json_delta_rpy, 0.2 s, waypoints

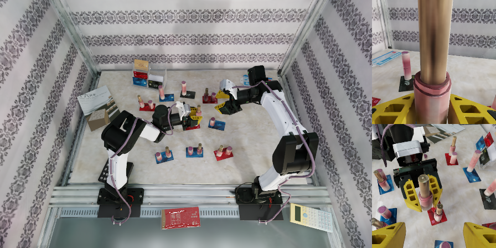R 336 -123 247, 14 85 -51, 99 -15 3, 51. L 335 -49 147, 21 -98 0, -98 -21 1, 24. Camera -174 0 957, 50 1 -87, 0 -100 -2

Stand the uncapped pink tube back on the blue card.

{"right": {"position": {"x": -4.3, "y": 31.4, "z": -2.4}, "rotation": {"roll": 0.2, "pitch": 0.8, "yaw": 2.4}, "grip": 0.53}, "left": {"grip": 0.00}}
